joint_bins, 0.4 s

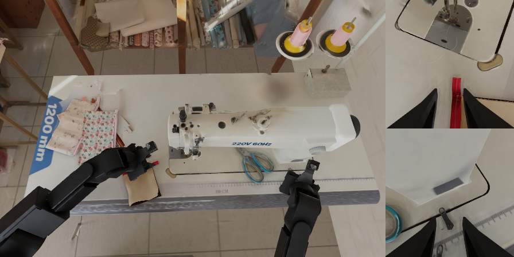R joints -22 43 -13 -83 -34 -6 70, 596 -575 23, 65 -26 -72, -38 -92 -1, 36. L joints 60 -8 -57 73 55 -14 -70, 649 -81 26, 25 -51 -82, -91 -42 -1, 34. Torso joints 160. Base. Camera 424 -201 827, 40 -3 -92, -2 -100 3

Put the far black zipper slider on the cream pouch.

128 128 134 131 128 124 122 92 133 130 118 117 132 121 138 92 128 128 128 128
